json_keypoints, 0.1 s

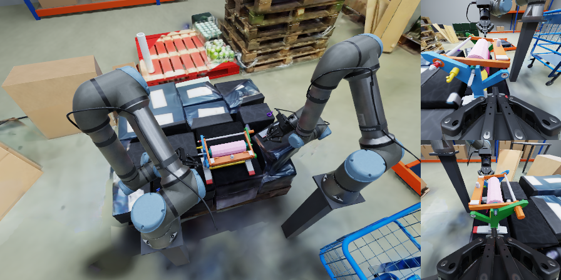R 381 -212 190, 0 75 -66, 100 1 1, 0. L 332 182 132, 0 -86 -50, -100 0 -1, 0. Camera -264 245 1146, 59 -12 -79, -22 -98 -1
{"right": {"points": [381.3, -302.4, 269.0, 370.9, -212.1, 190.1, 390.9, -211.8, 190.3]}, "left": {"points": [331.8, 285.9, 192.9, 322.3, 182.2, 132.4, 342.3, 182.3, 132.5]}}

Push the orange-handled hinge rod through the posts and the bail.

{"right": {"points": [371.0, -302.5, 254.3, 360.5, -209.9, 178.1, 380.5, -209.7, 178.2]}}
